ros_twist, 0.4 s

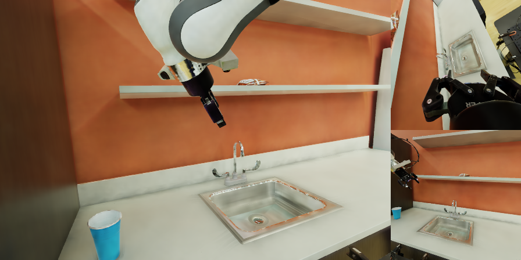R 433 161 394, 36 -60 -71, -83 14 -54, 83. Camera -72 422 434, 93 -34 -13, -35 -94 -5

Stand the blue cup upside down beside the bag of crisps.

twist: {linear: {x: -0.077, y: 0.197, z: -0.160}, angular: {x: -0.73, y: 0.07, z: 0.95}}
gripper: {position: 0.083}
